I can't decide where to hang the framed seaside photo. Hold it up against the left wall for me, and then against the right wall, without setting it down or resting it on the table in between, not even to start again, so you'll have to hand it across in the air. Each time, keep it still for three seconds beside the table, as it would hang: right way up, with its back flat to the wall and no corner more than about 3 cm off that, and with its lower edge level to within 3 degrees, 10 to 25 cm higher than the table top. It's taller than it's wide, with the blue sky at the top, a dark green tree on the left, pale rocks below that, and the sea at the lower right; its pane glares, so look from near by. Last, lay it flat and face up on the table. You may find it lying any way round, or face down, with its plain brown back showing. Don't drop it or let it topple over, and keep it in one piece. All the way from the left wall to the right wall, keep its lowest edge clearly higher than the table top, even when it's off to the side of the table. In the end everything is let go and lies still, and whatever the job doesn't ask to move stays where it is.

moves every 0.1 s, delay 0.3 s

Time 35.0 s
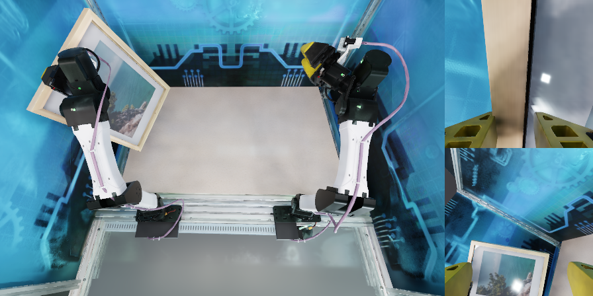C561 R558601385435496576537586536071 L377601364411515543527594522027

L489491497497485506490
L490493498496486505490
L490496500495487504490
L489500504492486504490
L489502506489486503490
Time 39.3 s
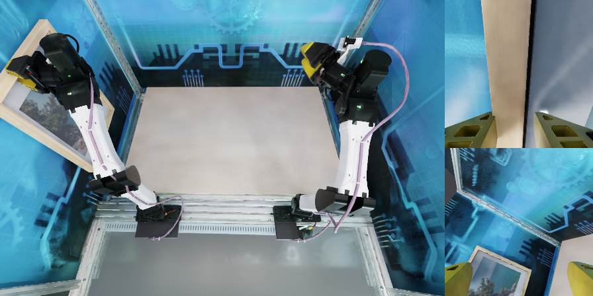C561 R558601385435496576537586536071 L358592359400499500499600503027

L497503510
L499499503
L501496498
L501496496
L501497496
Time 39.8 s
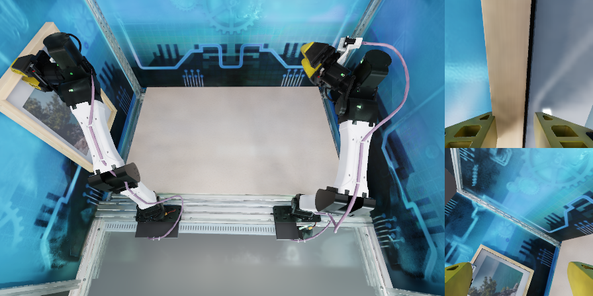C561 R558601385435496576537586536071 L357595363400500502500600500027

L501498496
L501499497
L501499497
L501499497
L501499497
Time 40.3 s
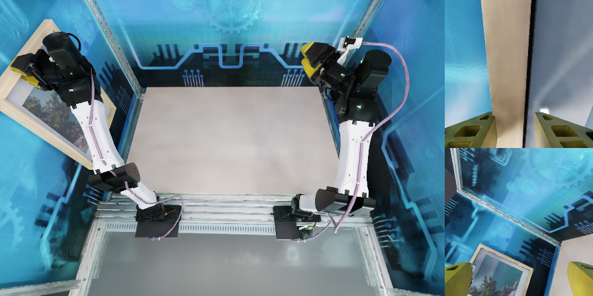C561 R558601385435496576537586536071 L357594364400500502500600502027

L501499497
L501499497
L501499498
L501499498
L501499498
L501499498
L501499498
L501499498
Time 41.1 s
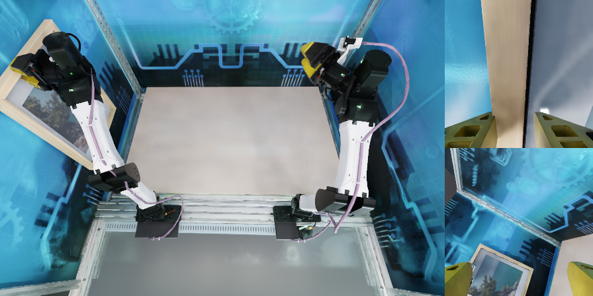C561 R558601385435496576537586536071 L357594364400500502500600501027

L500499498
L500499498
L500499498
L501499498
L500499498
